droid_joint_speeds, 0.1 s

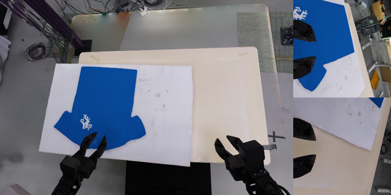R joints 34 -16 0 -158 -4 83 9, 276 -216 191, 54 13 -83, 29 -96 4, 32. L joints 59 24 15 -144 15 31 -5, 275 276 188, 75 -17 -64, -31 -94 -11, 33. Camera 297 -3 881, 20 12 -97, 2 -99 -12

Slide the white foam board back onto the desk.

[-0.13, -0.36, 0.21, 0.07, -0.02, 0.08, 0.05, 1.00, 0.09, 0.33, 0.41, 0.15, 0.03, 0.05, -0.35, 1.00]
